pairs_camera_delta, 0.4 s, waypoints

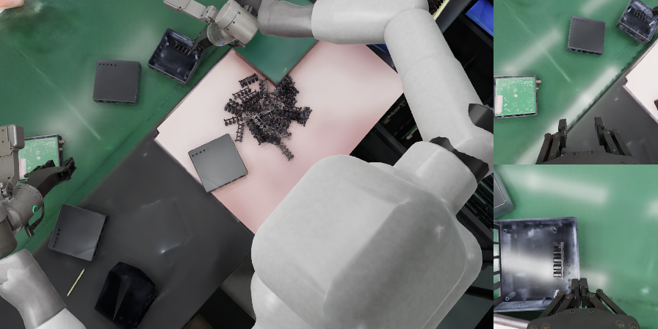R -127 -311 1198, -43 -7 90, 45 -88 15, 2. L -389 -1 981, 7 -43 90, 98 -14 -14, 37. Camera 1154, 0 -16 -99

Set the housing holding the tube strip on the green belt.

R: position x=+2 y=+9 z=+33 rotation rx=-0.2 ry=+0.3 rz=-0.3 grip=-2 | L: position x=+0 y=+0 z=+1 rotation rx=+0.5 ry=-0.1 rz=+0.0 grip=-1
